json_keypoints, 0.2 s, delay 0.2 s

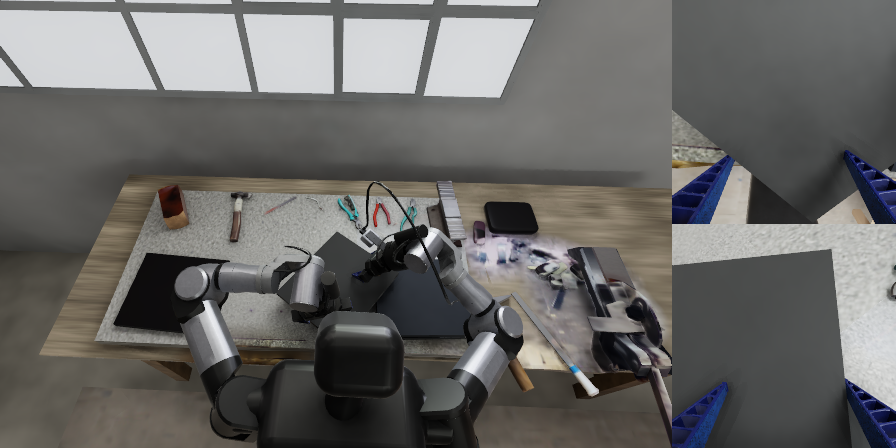R 458 -57 79, 28 58 -76, 81 -57 -13, 103. L 274 55 80, 11 -11 -99, 22 -97 13, 103. Camera -105 4 1115, 57 3 -82, 4 -100 0
{"right": {"points": [424.4, -127.1, 170.9, 408.1, -22.2, 87.5, 508.4, -92.3, 71.2]}, "left": {"points": [260.4, 67.9, 198.0, 287.5, -5.1, 87.8, 260.6, 114.2, 71.3]}}

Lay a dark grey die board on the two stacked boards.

{"right": {"points": [383.9, -191.5, 178.0, 386.7, -86.4, 93.4, 468.9, -176.4, 74.3]}, "left": {"points": [283.6, 18.1, 204.5, 293.7, -62.7, 96.9, 298.9, 59.0, 76.8]}}
